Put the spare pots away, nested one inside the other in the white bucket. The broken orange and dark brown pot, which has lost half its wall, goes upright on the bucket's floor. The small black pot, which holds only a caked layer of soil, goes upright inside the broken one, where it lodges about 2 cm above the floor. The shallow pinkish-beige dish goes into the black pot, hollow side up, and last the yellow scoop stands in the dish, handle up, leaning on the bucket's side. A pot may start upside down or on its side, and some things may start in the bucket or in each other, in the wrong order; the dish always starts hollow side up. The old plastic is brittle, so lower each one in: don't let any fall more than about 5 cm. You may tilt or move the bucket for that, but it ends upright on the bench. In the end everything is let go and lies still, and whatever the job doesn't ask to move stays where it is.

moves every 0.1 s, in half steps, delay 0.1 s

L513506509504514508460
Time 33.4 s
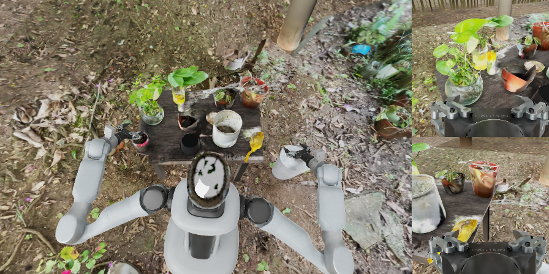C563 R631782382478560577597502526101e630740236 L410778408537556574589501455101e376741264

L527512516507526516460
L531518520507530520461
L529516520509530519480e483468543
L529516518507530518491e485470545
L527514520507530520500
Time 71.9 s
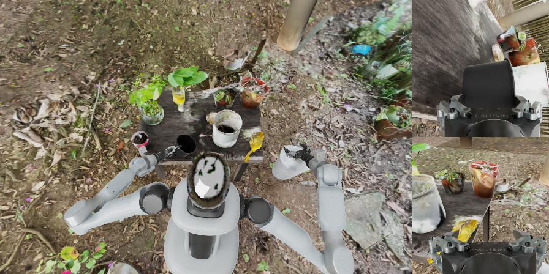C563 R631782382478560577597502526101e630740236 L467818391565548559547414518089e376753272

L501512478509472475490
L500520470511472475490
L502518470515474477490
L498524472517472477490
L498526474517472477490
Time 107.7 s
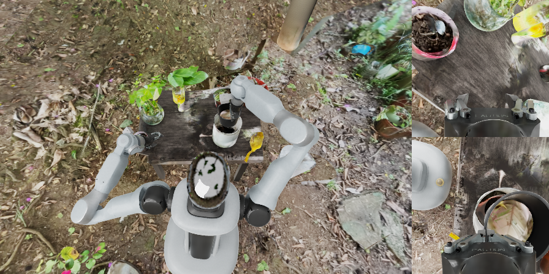C563 R545771413500600501487499599003e592670340 L439800397533583545564445554071e376761283

R502564494
R500570500e493518520
R504564494496502498499e491516519
R504562494
R500568500500504500499
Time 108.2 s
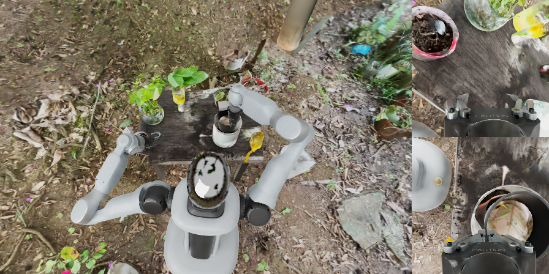C563 R545787414500600501488500599003e591675345 L439800397533583545564445554071e376761283

R502562496
R502562494
R502562498
R504560496
R502548498
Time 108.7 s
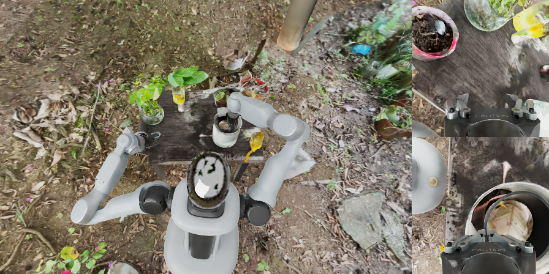C563 R545802414500600501489499599003e591682350 L439800397533583545564445554071e376761283

R502538500
R502530502
R502518500
R502516498
R502518500
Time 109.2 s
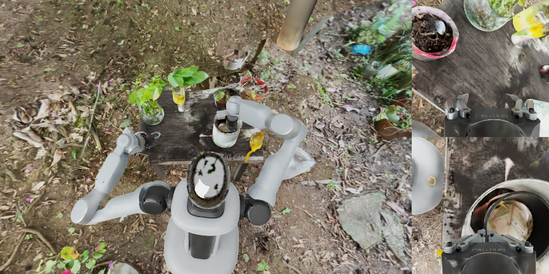C563 R545809415500600501489499599003e591686353 L439800397533583545564445554071e376761283

R502520498
R502516498
R502516498
R502516498
R502514498
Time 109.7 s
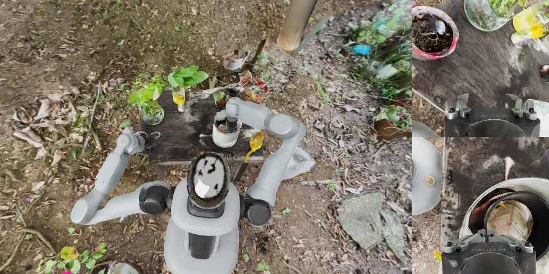C563 R545812415500600501489499599003e591688354 L439800397533583545564445554071e376761283

R504510498498502500514
R504506496498502500511
R502504496498500500507
R502506496
R502506496
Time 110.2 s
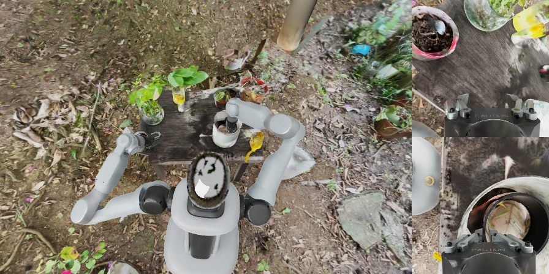C563 R545813416500600501490499599012e591689355 L439800397533583545564445554071e376761283

R502506494
R502504494
R502502496
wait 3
R500476500
R500452502
R498424508
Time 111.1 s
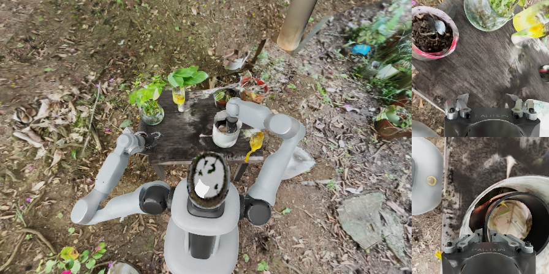C563 R546811414500600499490501599012e591687354 L439800397533583545564445554071e376761283

R497410514
R505402510504496500536
R514400503504492500536
R531434480502482502526
R546468463502474502508
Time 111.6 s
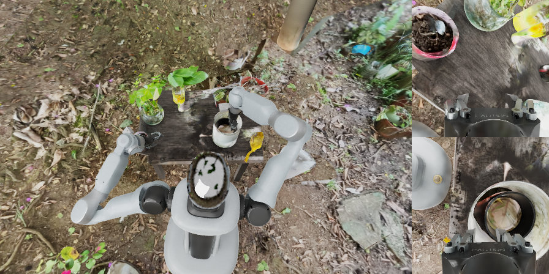C563 R548790414501600500484500599044e592677346 L439800397533583545564445554071e376761283

R542490459500478500500
R538496460500476500500
R543502453500470500500
R536504462500478500500
R528518466500478502500
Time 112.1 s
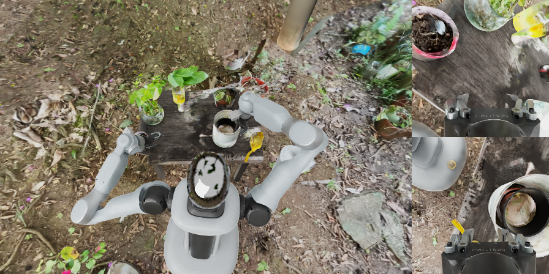C563 R559788404501600500461500592048e602674336 L439800397533583545564445554071e376761283

R534532464500468502500
R528526470498480500500
R517532475500482500500
R521548479502472502500e530524494
R520548473498478502500e530526496
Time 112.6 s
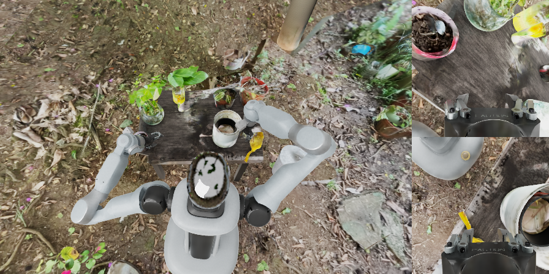C563 R567797396501600501438500579048e609676332 L439800397533583545564445554071e376761283

R518550473498478502500
R521556477500472500500
R520552473498478500500
R516552473498478502500
R519552477500476502500
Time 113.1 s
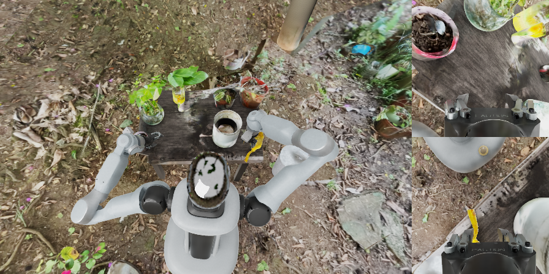C563 R572810391501600501422500563048e615682332 L439800397533583545564445554071e376761283

R519550475498478500500
R509528485500488502500
R507522490500492502500e514516497
R509524489500490500500
R505524488500490502500
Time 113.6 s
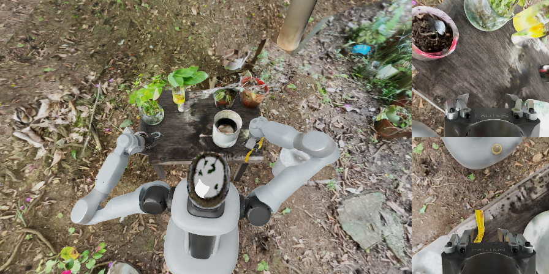C563 R576819387501600500415500552048e618686332 L439800397533583545564445554071e376761283

R503520490500490502500
R506516492500492500500
R504514494500494500500
R502512494500496502500
R504512494498496502500
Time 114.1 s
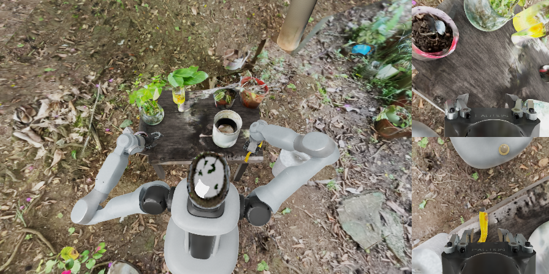C563 R577823385501600501411500546048e619688332 L439800397533583545564445554071e376761283

R504512496500494502500
R504508500
hold
hold
hold
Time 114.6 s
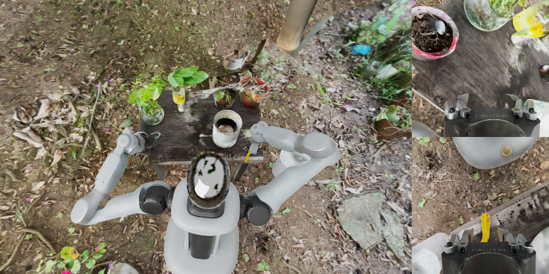C563 R578825384500600501410500543048e620690333 L439800397533583545564445554071e376761283

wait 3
R500530502
R500554502
R502556502498502498500
R502542504
R502534506
R502528506
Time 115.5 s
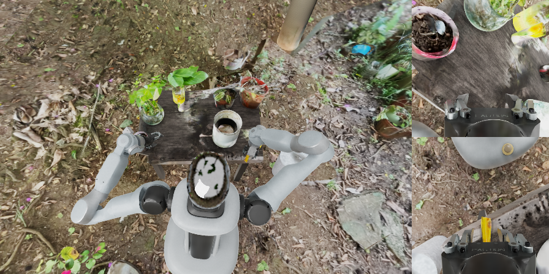C563 R578837384500600500410500543048e619696338 L439800397533583545564445554071e376761283

R500522506
R500518506
R500510506
R500510506
R500512508
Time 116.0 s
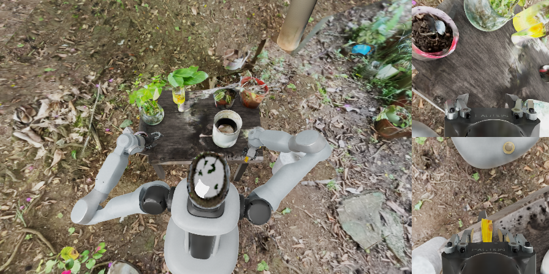C563 R578841384500600500410500543048e618698340 L439800397533583545564445554071e376761283

R500514506
R500512506
R500508506
R500504506502502500460
R500500506502502500460
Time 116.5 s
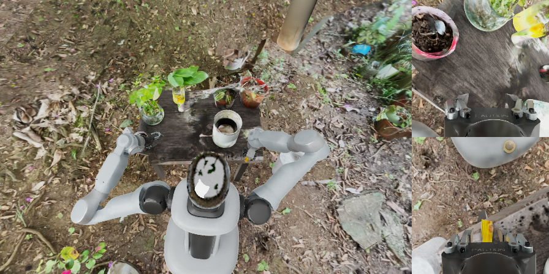C563 R578844384499600500410499544037e618700341 L439800397533583545564445554071e376761283

R502500502500500498464
R502498502500500500475
R502498502500500500475
R502498502500500500475
hold
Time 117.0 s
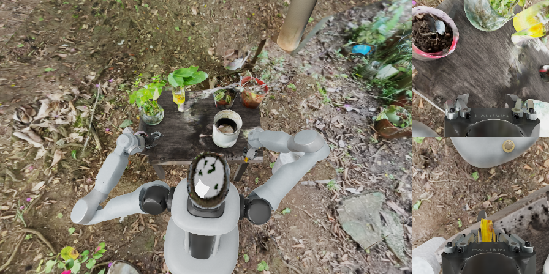C563 R578844384500600500410500544027e618700341 L439800397533583545564445554071e376761283

R502498504
R502498504
R502498504
R502498504
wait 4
R498482500
R498462502
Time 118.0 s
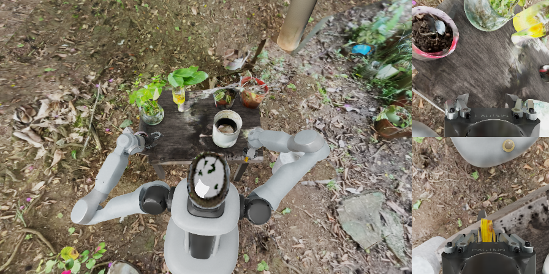C563 R579843384500600500410500544027e618699341 L439800397533583545564445554071e376761283

R479430513496510508490
R461408522493522518490
R456398539493524522490
R458400541493524520490
R458400541493524520490
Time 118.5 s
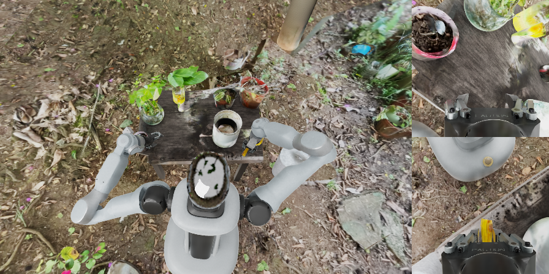C563 R570821389484599493420491559027e620692334 L439800397533583545564445554071e376761283

R458400541493524520490e509488479
R458400541493524520490e509492483
R456400539493524522490
R458400539493524520490
R458400539493526520490
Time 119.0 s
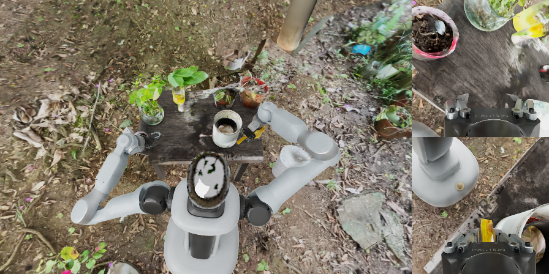C563 R558795397463592490438483577027e620688330 L439800397533583545564445554071e376761283

R458400537491526521490
R458400535491524521490
R452406541493524520490
R447408543491526521490
R437420546489526523490
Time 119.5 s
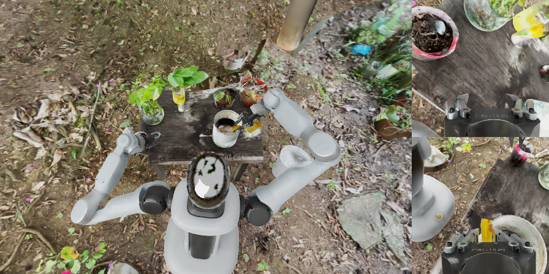C563 R546770406443582494462481591027e619685330 L439800397533583545564445554071e376761283

R429430552491526523490
R435454546491522519490
R440470542493516514490
R444480539493516514490
R463488524496510508490
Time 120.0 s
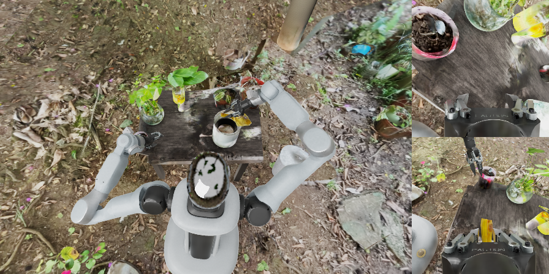C563 R531758417430571500482483597027e615685334 L439800397533583545564445554071e376761283

R465490524496510508490
R448484535495514512490
R442486536493514512490
R461492522494508508490
R469492520496508506490
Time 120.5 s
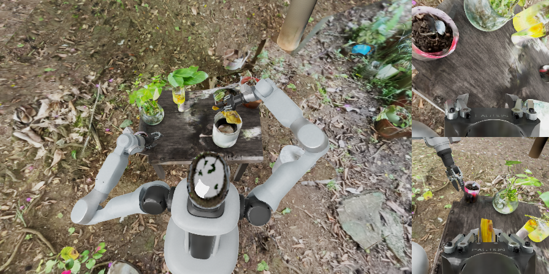C563 R520754424424564505495486599027e612687339 L439800397533583545564445554071e376761283

R469492522496508506490
R469492516496506506490
R475496516498506506490
R479496511498504504490
R482498507498504502490
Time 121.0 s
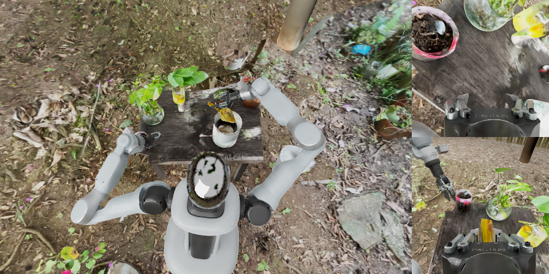C563 R514752429421560509502488599027e610688342 L439800397533583545564445554071e376761283

R485496509498504502490
R484498507498502504490e500512508
R482498507498502504490e498512508
R486500507498504502490
R490498505
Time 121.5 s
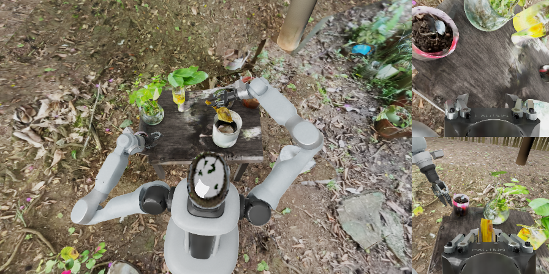C563 R510751431419558510505490599027e609690344 L439800397533583545564445554071e376761283

R492500498
R494500498
R496500498
R496500498
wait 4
R522520503501500514490
R544538505502500526490
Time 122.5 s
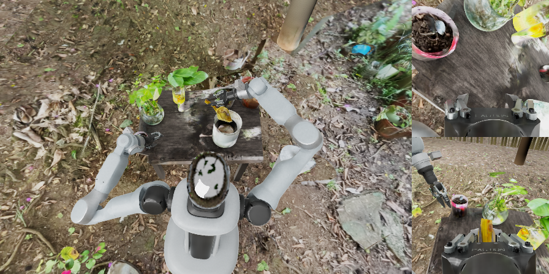C563 R510750431418556511506489599027e609691344 L439800397533583545564445554071e376761283

R555548507499502522490
R544546505499500524490
R545546507502500530490
R543548509499502522490
R520554507498502504490
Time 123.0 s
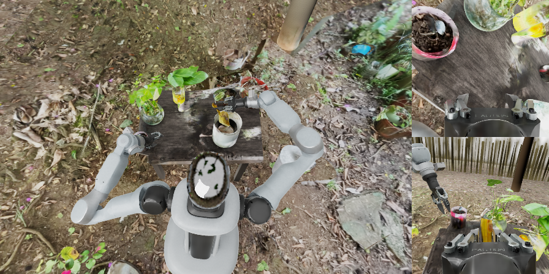C563 R521763433407534511508490599027e617706344 L439800397533583545564445554071e376761283

R502556506500500494490
R500548502500500494490
R498544502500500494490
R496542502
R494540500500500494490
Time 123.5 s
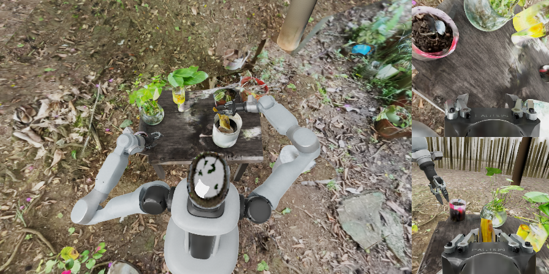C563 R520774434408538511508490599027e617711347 L439800397533583545564445554071e376761283

R500528502
R498518500
R496520500500500498490
R498522500500500496490
R500512500
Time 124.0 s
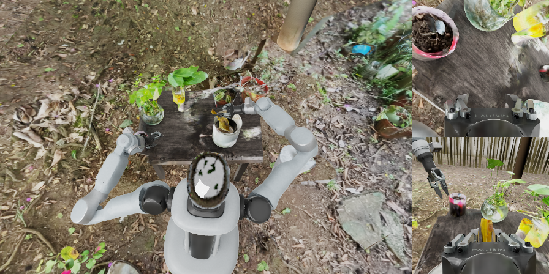C563 R519780434409541511508490599027e615712348 L439800397533583545564445554071e376761283

R502512502
R500516502
R500518500500500496490
R500516500
R500508500500500498535e502510502
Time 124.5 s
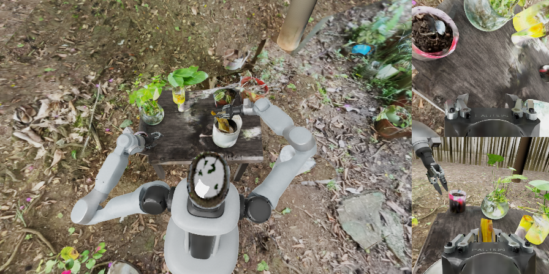C563 R519782434410542511508490599027e614713349 L439800397533583545564445554071e376761283

R500504500500498500535
R504500502500500500529
R506502502500500500511
R504502502
hold
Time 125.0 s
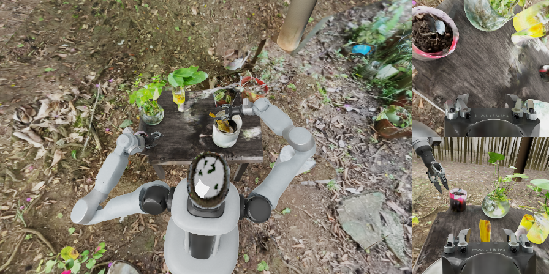C563 R518783434410543510507490599060e614714349 L439800397533583545564445554071e376761283

hold
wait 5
R520482497
R540464494
R554456497
R552462493500502498500
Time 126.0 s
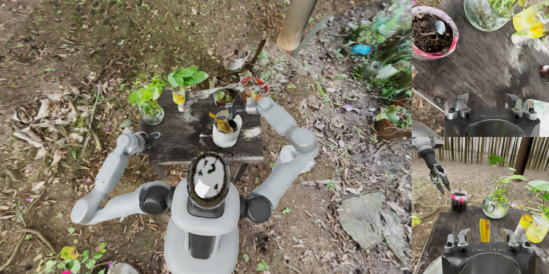C563 R525778433410542510507490599060e617711346 L439800397533583545564445554071e376761283

R549476487497502482500
R549488483494502470500
R545488479496502466500
R549496477494502466500
R549496479494502466500
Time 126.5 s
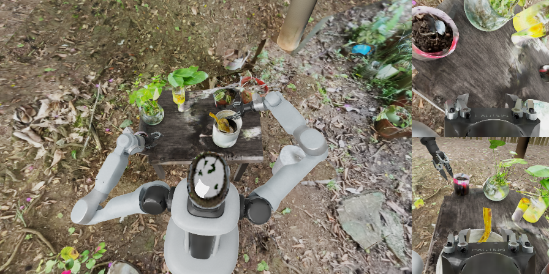C563 R537775430421561510507493599060e619702340 L439800397533583545564445554071e376761283

R549496479494502466500
R545496477494502466500
R547498477494502464500
R543498479494500468500
R533496482496500474500e489472491
